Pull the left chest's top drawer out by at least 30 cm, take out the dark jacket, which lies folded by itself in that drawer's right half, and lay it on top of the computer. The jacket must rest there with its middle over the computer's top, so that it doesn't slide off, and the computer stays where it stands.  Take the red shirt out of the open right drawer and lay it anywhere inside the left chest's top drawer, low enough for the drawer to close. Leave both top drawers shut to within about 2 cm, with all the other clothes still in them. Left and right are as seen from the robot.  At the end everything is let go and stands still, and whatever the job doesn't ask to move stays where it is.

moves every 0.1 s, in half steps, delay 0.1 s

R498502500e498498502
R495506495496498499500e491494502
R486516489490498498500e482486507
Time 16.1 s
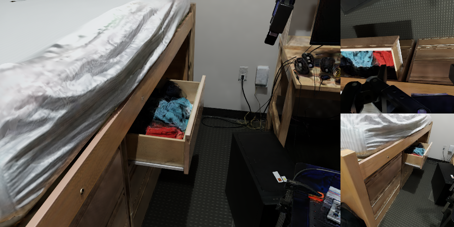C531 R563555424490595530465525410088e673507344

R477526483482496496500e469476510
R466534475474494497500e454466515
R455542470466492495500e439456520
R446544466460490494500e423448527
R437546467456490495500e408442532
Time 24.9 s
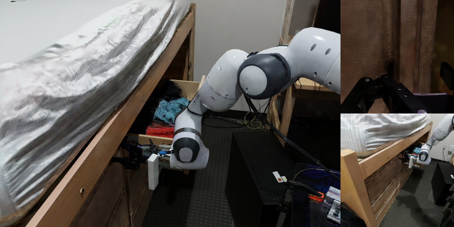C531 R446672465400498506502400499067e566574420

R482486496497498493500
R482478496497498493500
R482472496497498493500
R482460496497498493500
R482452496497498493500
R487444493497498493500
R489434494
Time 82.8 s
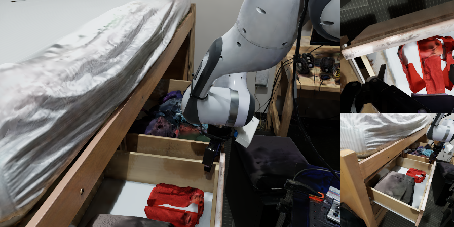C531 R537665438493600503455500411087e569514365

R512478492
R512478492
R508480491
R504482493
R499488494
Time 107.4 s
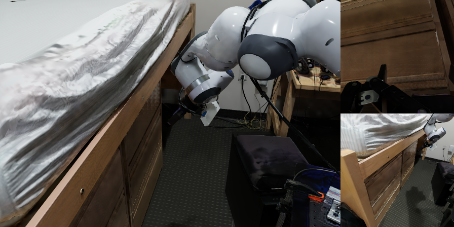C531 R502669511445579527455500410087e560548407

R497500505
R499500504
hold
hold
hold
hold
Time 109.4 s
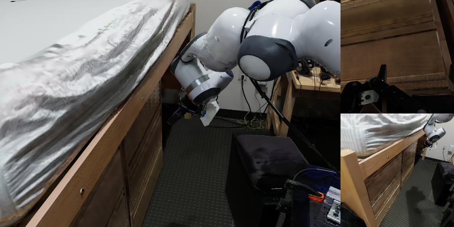C531 R501669512445579527456500410087e560548407

done
